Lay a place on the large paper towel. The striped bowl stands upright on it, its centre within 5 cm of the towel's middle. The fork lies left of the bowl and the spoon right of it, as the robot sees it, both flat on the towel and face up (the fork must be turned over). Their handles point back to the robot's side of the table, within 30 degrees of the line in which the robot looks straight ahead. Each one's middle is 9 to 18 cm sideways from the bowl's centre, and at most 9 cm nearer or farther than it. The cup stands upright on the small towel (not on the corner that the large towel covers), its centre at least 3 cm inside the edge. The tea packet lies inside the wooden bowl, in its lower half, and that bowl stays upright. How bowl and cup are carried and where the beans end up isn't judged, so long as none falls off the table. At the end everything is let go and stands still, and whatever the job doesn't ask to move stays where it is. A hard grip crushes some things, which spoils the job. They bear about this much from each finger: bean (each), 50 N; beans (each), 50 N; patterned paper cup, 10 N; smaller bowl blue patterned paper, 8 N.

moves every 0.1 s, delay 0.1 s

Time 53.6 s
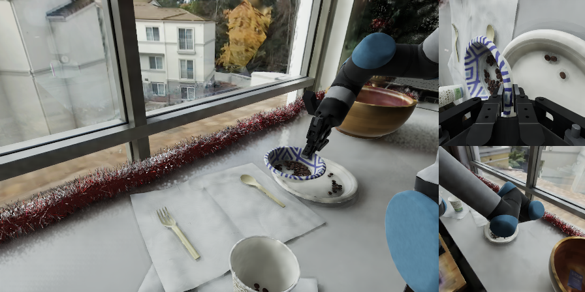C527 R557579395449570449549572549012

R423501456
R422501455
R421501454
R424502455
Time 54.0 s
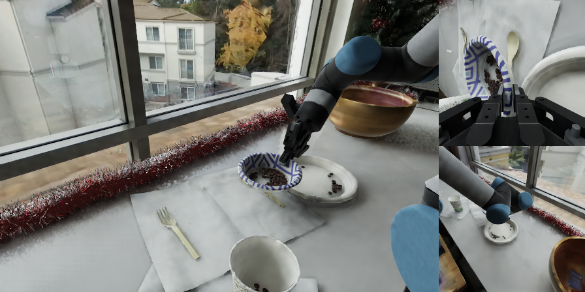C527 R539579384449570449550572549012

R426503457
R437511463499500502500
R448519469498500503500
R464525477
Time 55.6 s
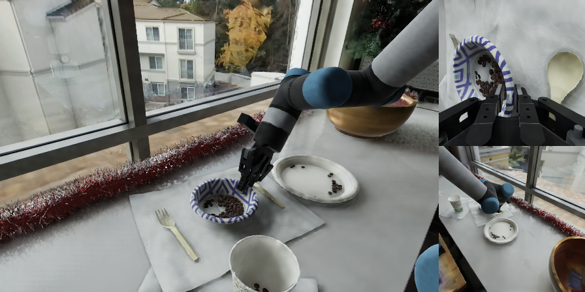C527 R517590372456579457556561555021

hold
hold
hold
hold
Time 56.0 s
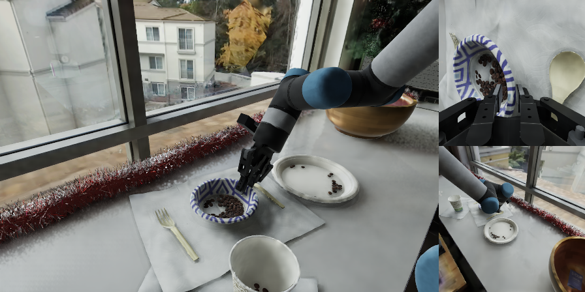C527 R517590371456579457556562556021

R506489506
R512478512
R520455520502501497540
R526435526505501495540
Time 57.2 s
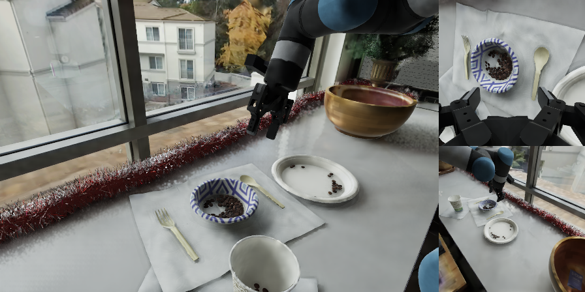C527 R526557380472591471565540564084

R501493502
R500495502
R500497502
R500498502
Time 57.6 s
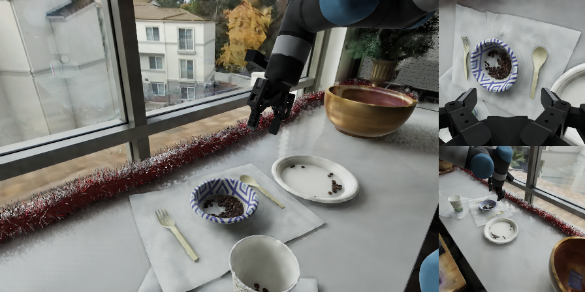C527 R526555380473592472566539564085

hold
hold
hold
hold
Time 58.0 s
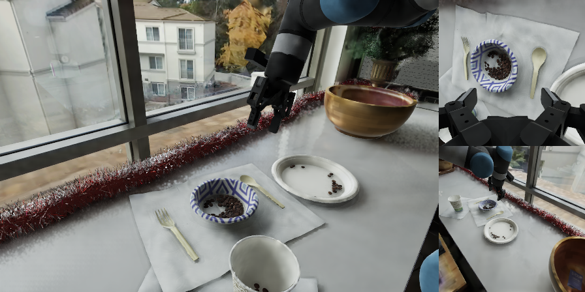C527 R526555380473592473566539565085

hold
hold
hold
hold
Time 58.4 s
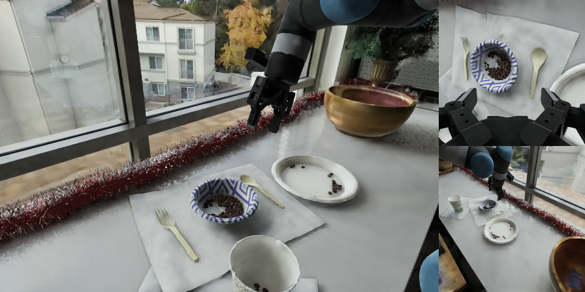C527 R526555380473592473566539565085

hold
hold
hold
hold
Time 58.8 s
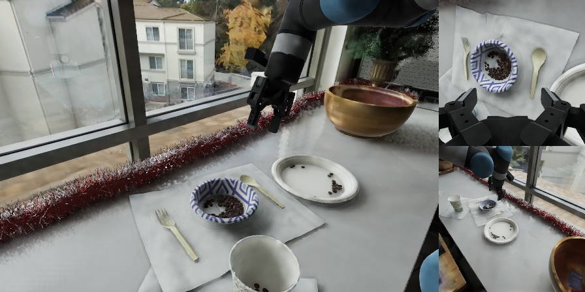C527 R526555380472592473566539565085

hold
hold
hold
hold
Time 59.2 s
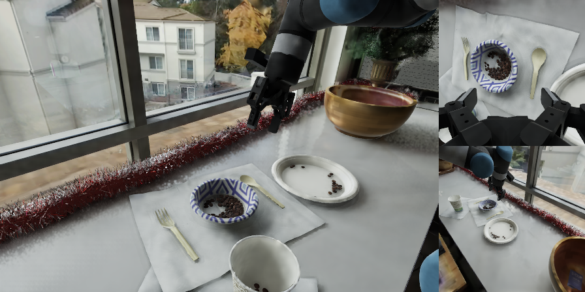C527 R526555380472592473566539565085

done
